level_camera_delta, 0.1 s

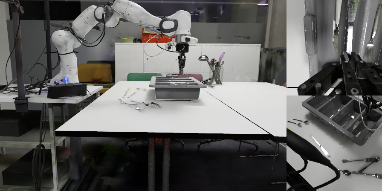R 227 98 1271, -1 100 -1, 4 1 100, 10. Camera 266, 0 18 98, 100 0 0

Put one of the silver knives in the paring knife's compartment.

R531523489501501500490
